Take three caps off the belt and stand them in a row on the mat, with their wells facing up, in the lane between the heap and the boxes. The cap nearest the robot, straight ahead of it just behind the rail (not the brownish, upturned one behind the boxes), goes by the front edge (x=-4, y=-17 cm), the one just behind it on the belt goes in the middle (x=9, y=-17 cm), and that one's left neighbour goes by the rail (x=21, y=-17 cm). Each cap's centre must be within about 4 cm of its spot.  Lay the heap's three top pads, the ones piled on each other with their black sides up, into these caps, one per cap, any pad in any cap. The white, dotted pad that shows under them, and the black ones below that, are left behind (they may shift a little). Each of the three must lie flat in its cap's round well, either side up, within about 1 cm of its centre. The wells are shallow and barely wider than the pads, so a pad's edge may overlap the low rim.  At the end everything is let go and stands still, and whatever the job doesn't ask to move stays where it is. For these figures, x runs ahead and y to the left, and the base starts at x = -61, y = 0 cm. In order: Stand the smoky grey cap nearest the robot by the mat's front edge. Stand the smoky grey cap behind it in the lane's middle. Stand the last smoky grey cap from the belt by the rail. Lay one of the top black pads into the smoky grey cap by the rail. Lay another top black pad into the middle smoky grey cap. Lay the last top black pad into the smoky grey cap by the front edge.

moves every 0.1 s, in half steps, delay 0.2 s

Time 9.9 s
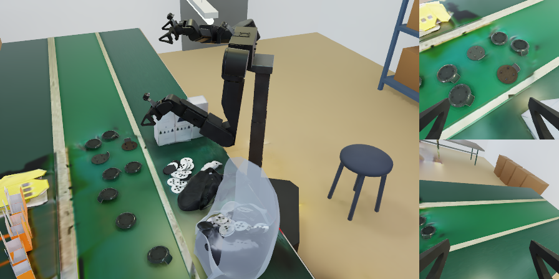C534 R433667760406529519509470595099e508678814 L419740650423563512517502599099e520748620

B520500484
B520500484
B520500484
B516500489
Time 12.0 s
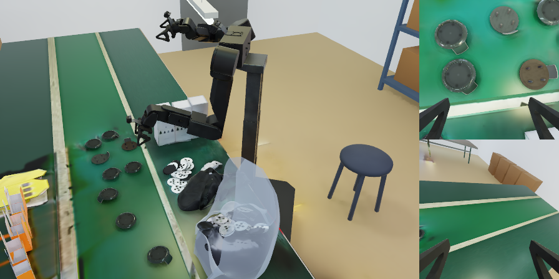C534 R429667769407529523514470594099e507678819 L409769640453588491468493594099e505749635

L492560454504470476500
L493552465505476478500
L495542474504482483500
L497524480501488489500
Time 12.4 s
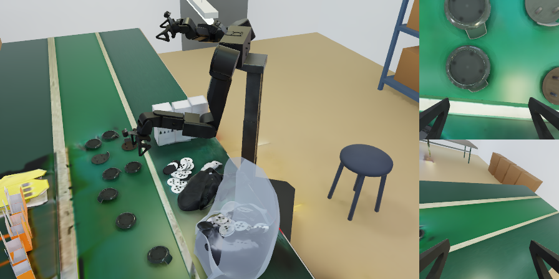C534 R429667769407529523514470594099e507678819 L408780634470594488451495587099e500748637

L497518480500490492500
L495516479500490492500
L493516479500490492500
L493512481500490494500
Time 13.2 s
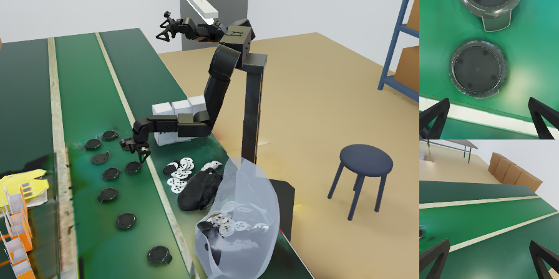C534 R429667769407529523514470594099e507678819 L409788630482597488440499580099e494747638

L495506487
L496500491e491496488
L494496491e492496485
L494496491
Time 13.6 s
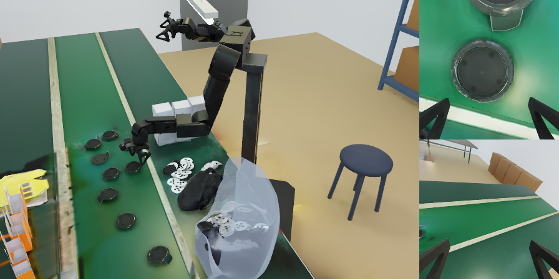C534 R429667769407529523514470594099e507678819 L409790628484598487437500577099e493746638

L497498497
hold
hold
hold
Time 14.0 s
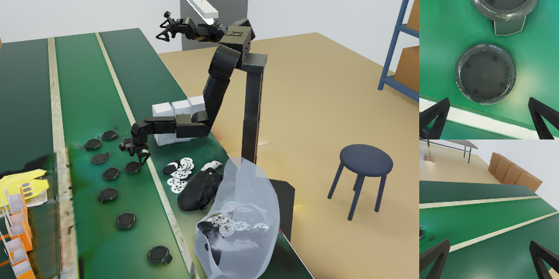C534 R429667769407529523514470594099e507678819 L408789627484598486437500577099e492746636

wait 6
L501518496
L502534491
L506530490
L501526489
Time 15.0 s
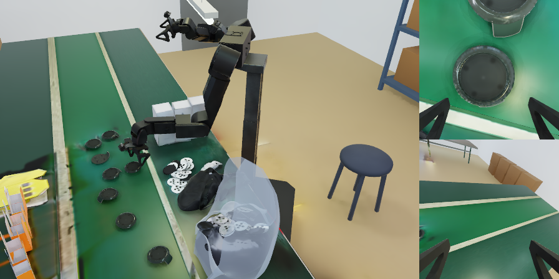C534 R429667769407529523514470594099e507678819 L407792627483598486437500578099e492746636

L492522485
L495518489
L495510487
L493504487
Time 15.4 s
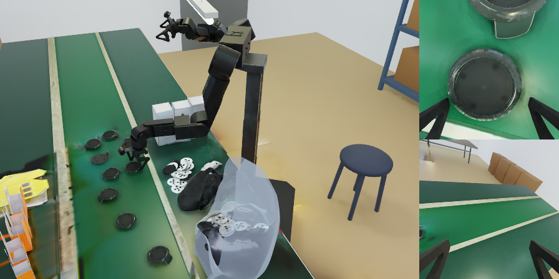C534 R429667769407529523514470594099e507678819 L407796626484598486437501578099e491745635

L488500485
L488500485
L490504486
L492504485
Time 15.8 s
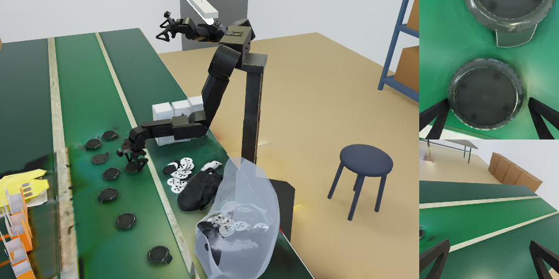C534 R429667769407529523514470594099e507678819 L404796624484598486437500578099e488744634

L495504489
L499502494
hold
hold
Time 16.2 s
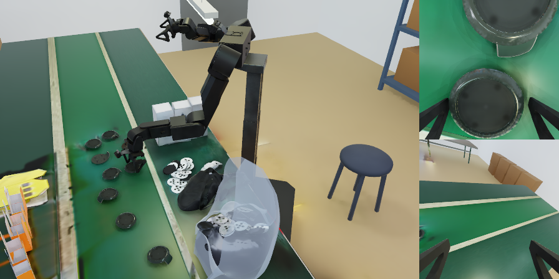C534 R429667769407529523514470594099e507678819 L403796622484598486437501578099e487744633

hold
hold
hold
hold
hold
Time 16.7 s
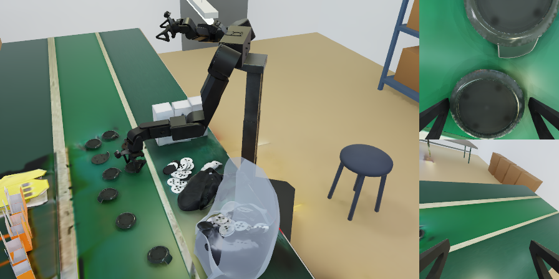C534 R429667769407529523514470594099e507678819 L403796622484598486437500578099e487744633

hold
L500500502500500498492
L500500502500500498492
L500500500500500500486
L498498500500500500490
L498498500500500500493
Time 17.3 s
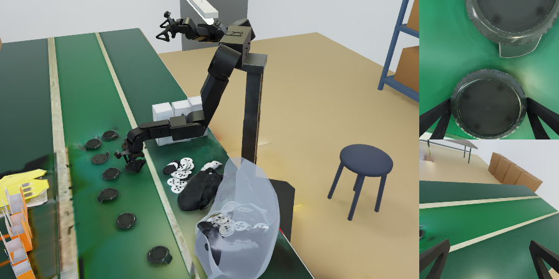C534 R429667769407529523514470594099e507678819 L403797622484598486437501578089e487744633

L498498500500500500494
L498498500500500500494
L498484500
L498468500
L500444502
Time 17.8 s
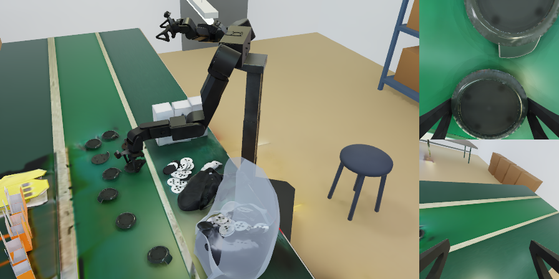C534 R429667769407529523514470594099e507678819 L404797622486598487437501578088e487744633

L503424505497500505490
L520438520498504507490
L542464535497508505490
L561490546499508502490
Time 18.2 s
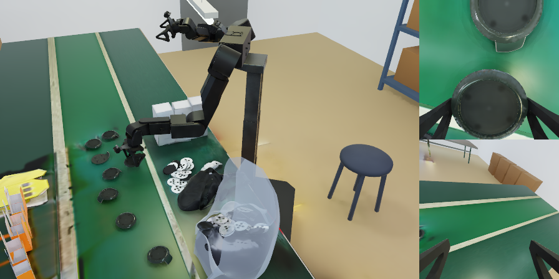C534 R429667769407529523514470594099e507678819 L404785623485598487437500577088e489744634

L563500560500508502490
L560498557500506502490
L558496555500506502490
L561494553500506502490
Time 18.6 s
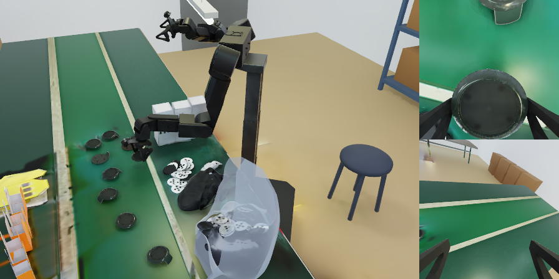C534 R429667769407529523514470594099e507678819 L415785632485598487440501580088e498748637

L563496554500508502490
L565496552500506502490
L565498552502506501490
L566496547502510501490
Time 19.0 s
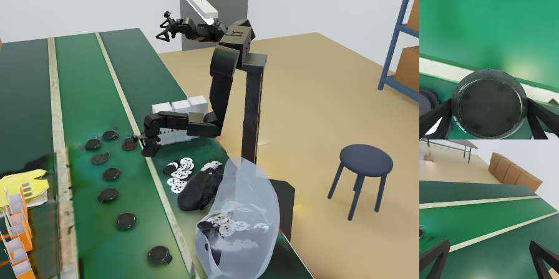C534 R429667769407529523514470594099e507678819 L426785640484598487443502582088e509750641

L569496544500512502490
L570496540500514502490
L571496542500514502490e567500487
L572496537500512502490e563498480
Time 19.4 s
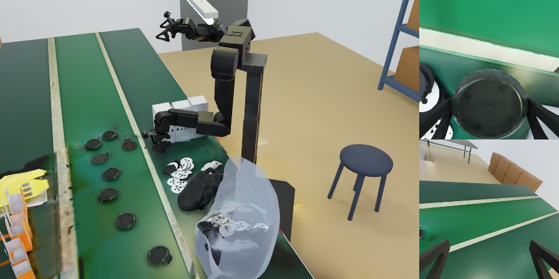C534 R429667769407529523514470594099e507678819 L438785648484598489449501586088e521751643

L571496536500516502490
L569494528500514502490
L570494532500514502490
L572494539502514501490e560490483
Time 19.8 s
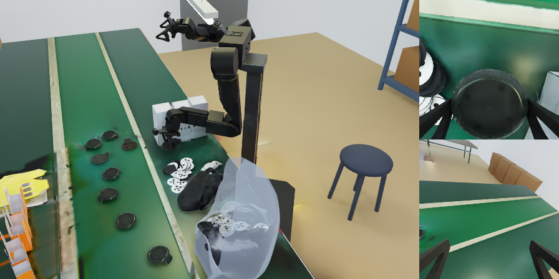C534 R429667769407529523514470594099e507678819 L451786654483598490456502590088e532750642

L574496541502512501490e557488479
L571494536500516502490
L571496527500514500490
L571494527500514500490
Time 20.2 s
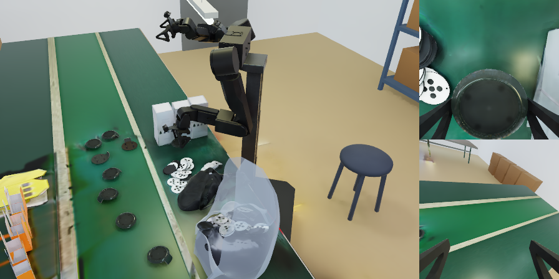C534 R429667769407529523514470594099e507678819 L464786662482598492464501593088e543748639

L570494532502514501490e550482477
L572494539502512501490e545482476
L571494536502516500490
Re500500500 L548496517500510500490e523488476
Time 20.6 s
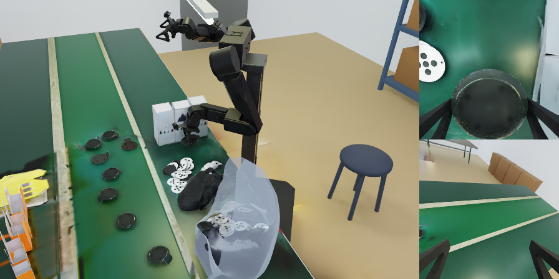C534 R429667769407529523514470594099e507678819 L476786668481598494472501596088e552745636

Re500500500 L521494503e496498470
L525494508499508502490
Re500498500 L520492513500508502490e500496477
Re500498500 L519494510e492500475
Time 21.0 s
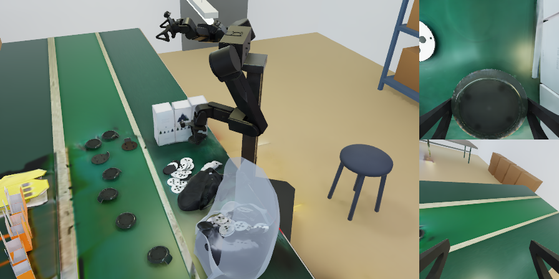C534 R429667769407529523514470594099e507678819 L483786670481598494477502597088e555744632

L532496511500508502490
L527496510500506502490
Re500500500 L525496510e503496487
L526508512502504500490
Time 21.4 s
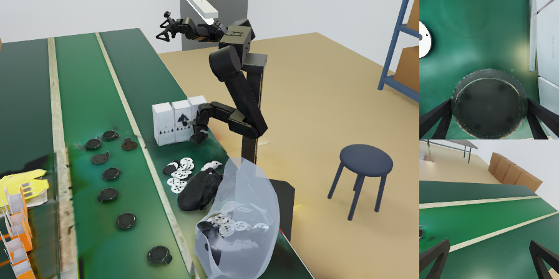C534 R429667769407529523514470594099e507678819 L487787673480598494481502598088e554744629

L531518517502510501490
L539524515501508498490
L538520505499506494490
L527522501499504494490
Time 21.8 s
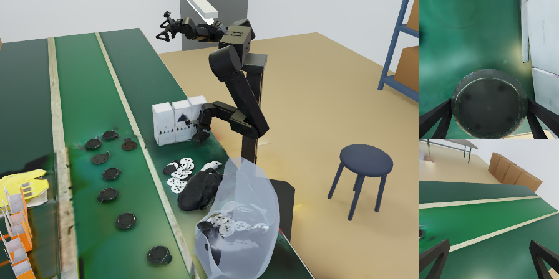C534 R429667769407529523514470594099e507678819 L490788675478597497483500599088e555743628

L516524500
L516528496e487502483
L514524497e485502481
L506518499
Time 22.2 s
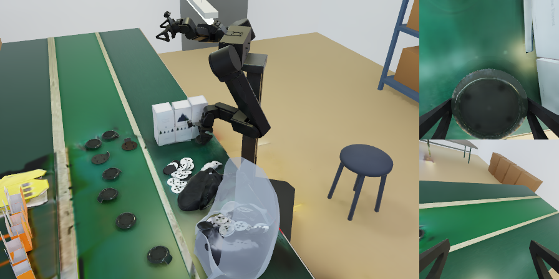C534 R429667769407529523514470594099e507678819 L493792676480598497483500599088e556743627

L503514503
L507516502
L507516502
L504510501e488502493
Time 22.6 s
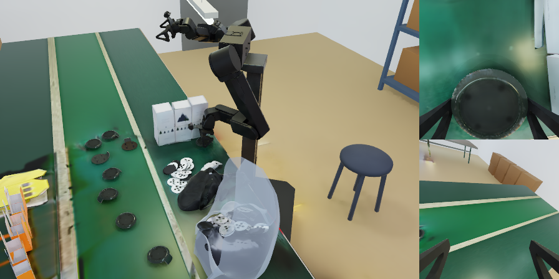C534 R429667769407529523514470594099e507678819 L494795676480598496484500599088e554743625

L504504501e490502492
hold
hold
L504500501
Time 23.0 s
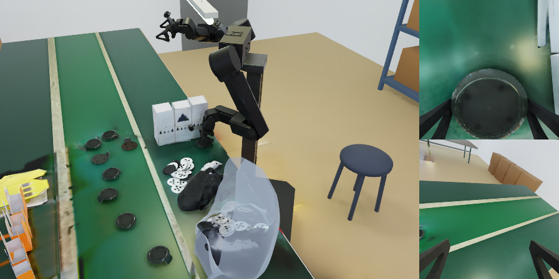C534 R429667769407529523514470594099e507678819 L494797676480598496484501599088e553743625

L504500501
hold
hold
hold
hold
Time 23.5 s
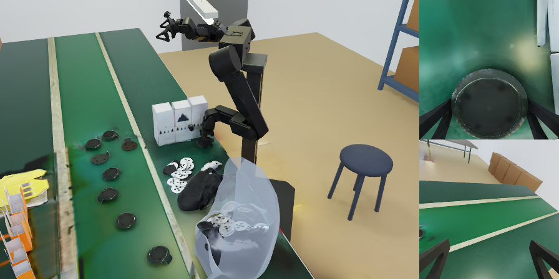C534 R429667769407529523514470594099e507678819 L494797676480598496485501599088e553743625

hold
hold
L500500500500498500514
L500500500500498500512
L502500501500500500510
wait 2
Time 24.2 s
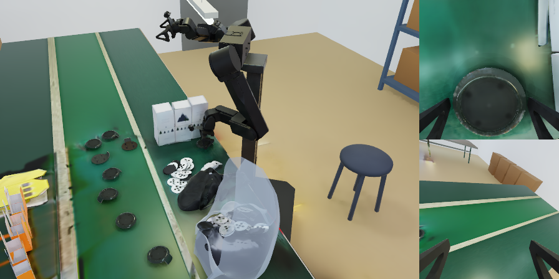C534 R429667769407529523514470594099e507678819 L494797676480598496485501599098e553743625

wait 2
L500478500
L500456500
L485436498
L473430492503498505500
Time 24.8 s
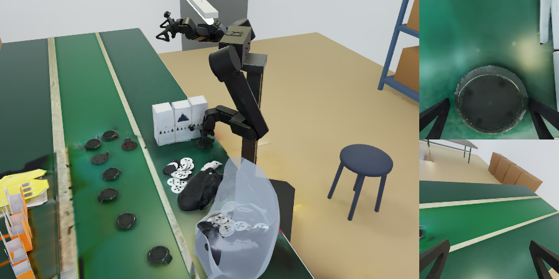C534 R429667769407529523514470594099e507678819 L495794675481598494485503599099e553743625

L449452478502494508500
L429474466502492510500
L414488456501492510500
L418488453498494509500e466508490
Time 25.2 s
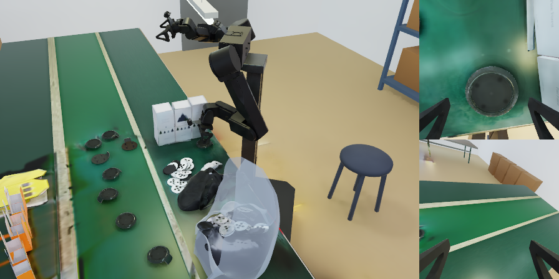C534 R429667769407529523514470594099e507678819 L489787673481598496483501598099e550744624

L423490456498494509500e472506497
L425492457500488506500
L424492462500492506500
L423496456498492507500
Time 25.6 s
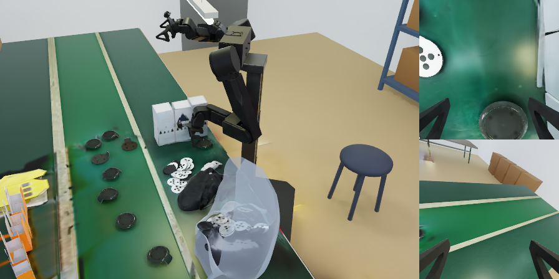C534 R429667769407529523514470594099e507678819 L476786665477597494479501598099e543746621

L427502450493492506500
L428502454495494505500
L427500455497494505500e461504493
L425498449495492505500e462502495
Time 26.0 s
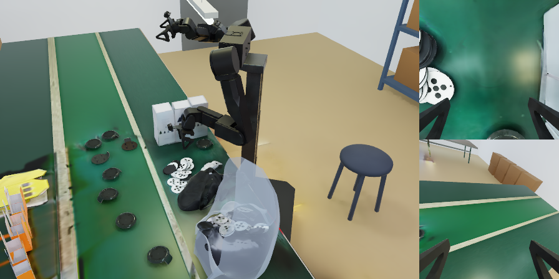C534 R429667769407529523514470594099e507678819 L463786659475597493475500597099e535747620

L428500454497490505500
L427500457497494505500
L426498451495492505500
L425498449495492505500
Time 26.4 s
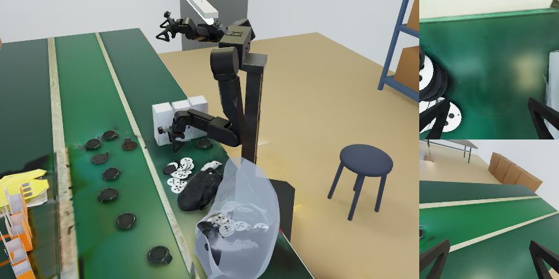C534 R429667769407529523514470594099e507678819 L450787652473596492471500596099e527747618

L428500454497494505500
L429500450495492505500
L429500450497492505500
L428498454497492505500
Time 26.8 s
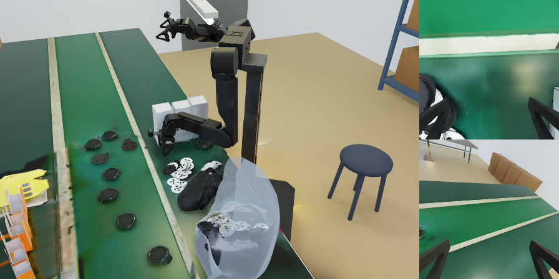C534 R429667769407529523514470594099e507678819 L437787644470595489467501594099e517747616

L427496450495492503500
L428498452497492503500
L427498450497492505500
L431500449497492503500
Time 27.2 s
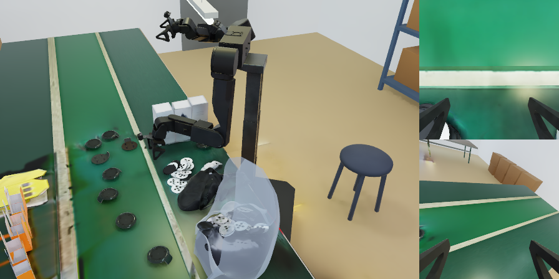C534 R429667769407529523514470594099e507678819 L424787637468594487464501593099e508746615

L431500449497492503500
L430498452497492503500
L432498451497490503500
L432500451499492502500
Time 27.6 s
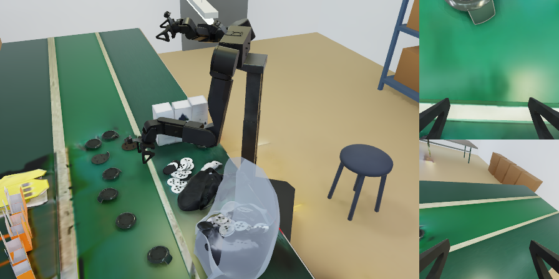C534 R429667769407529523514470594099e507678819 L411788630467593484460501592099e499744615

L432500451499492502500
L433498447497490503500
L439498454499492502500
L448500460499492502500
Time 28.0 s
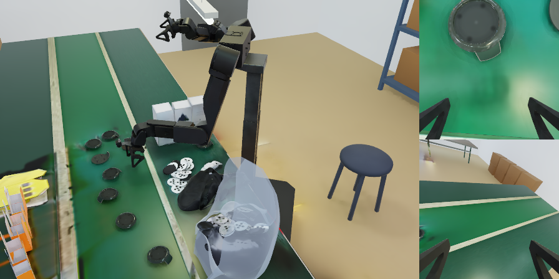C534 R429667769407529523514470594099e507678819 L398788623465592482456501590099e489740615

L460500463498492500500
L476500477
L478496479
L478496479500498502500
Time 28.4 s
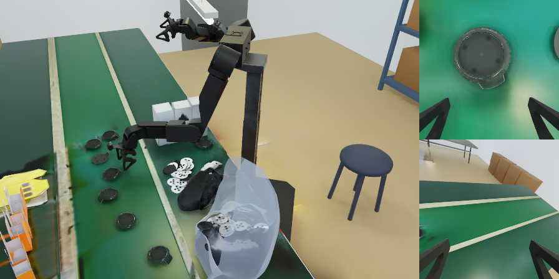C534 R429667769407529523514470594099e507678819 L390789618465592480454501589099e482737615

L475494475
L478492479499496502500
L481494482
L481494484
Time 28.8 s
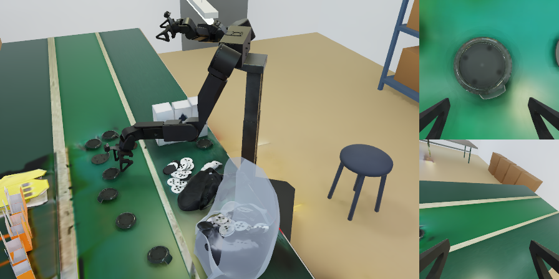C534 R429667769407529523514470594099e507678819 L387789616464591480453501588099e479736615

L481494482500496502500
L480492480
L486492485
L493492487
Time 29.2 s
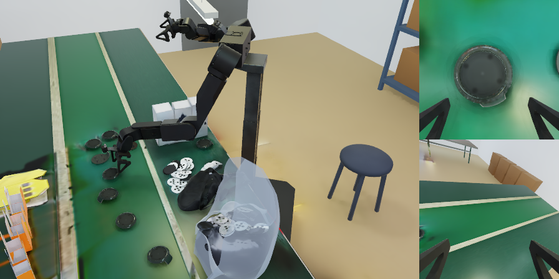C534 R429667769407529523514470594099e507678819 L384790615464591480452501588099e476735615

L493492489
L496492491
L494492491
L494490491
L494492493
L497494497
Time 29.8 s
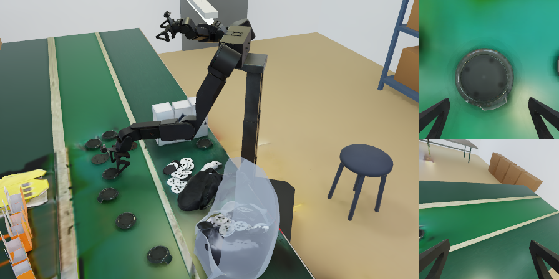C534 R429667769407529523514470594099e507678819 L384789614464591479452501588099e476734615

hold
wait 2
L499518494
L500536492
L508538490
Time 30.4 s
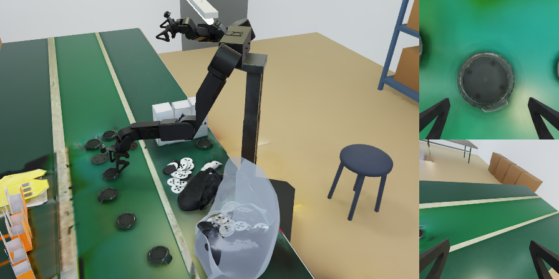C534 R429667769407529523514470594099e507678819 L382789613462590480452500588099e475734615

L505536495
L493528498
L494522500
L494514500
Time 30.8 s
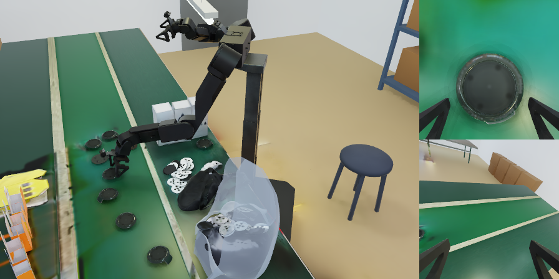C534 R429667769407529523514470594099e507678819 L382795611462590479452500588099e474733616

L493512498
L491508496
L490506492
L491506490
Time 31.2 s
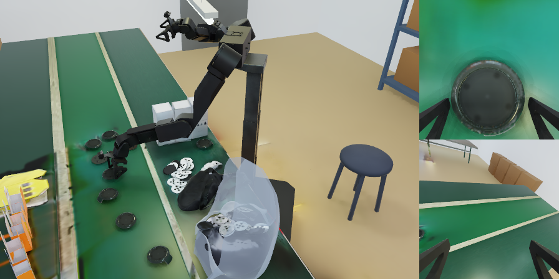C534 R429667769407529523514470594099e507678819 L379796610463591480452500588099e470731616

L493506487
L496504491
L501506496
L501506498
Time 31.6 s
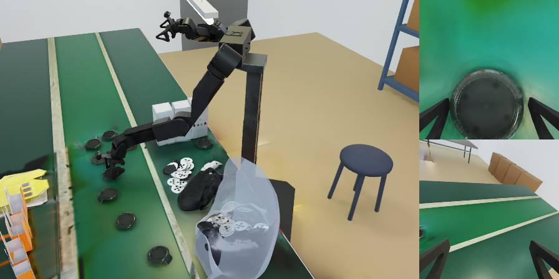C534 R429667769407529523514470594099e507678819 L377796609463591480452500588099e468729616

L502504500
hold
hold
hold
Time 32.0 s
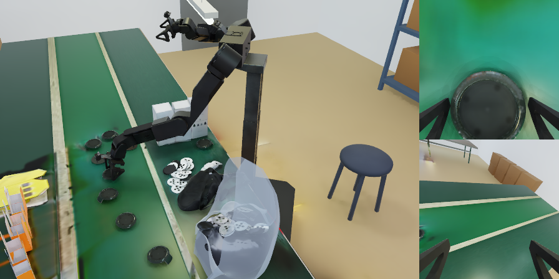C534 R429667769407529523514470594099e507678819 L377797609463591479452500588099e467729616

L502502500500500500492
L502502500500500500492
L502502500500500500486
L502502500500500500491
L502502500500500500494
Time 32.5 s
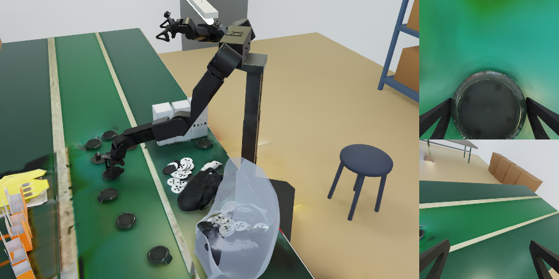C534 R429667769407529523514470594099e507678819 L377797609463591479452500588088e467729616

L502502501500500500494
L502502500500500500494
L502486500
L502470501
L503444503
L505426505
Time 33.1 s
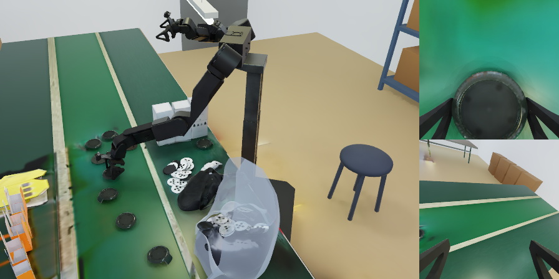C534 R429667769407529523514470594099e507678819 L378795609465592481451500587088e468729616

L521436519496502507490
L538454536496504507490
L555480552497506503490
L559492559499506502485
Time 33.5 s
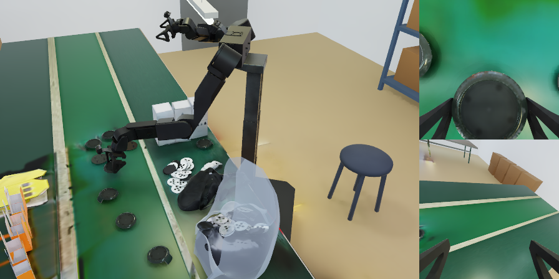C534 R429667769407529523514470594099e507678819 L383785610465591479449500586080e475733614

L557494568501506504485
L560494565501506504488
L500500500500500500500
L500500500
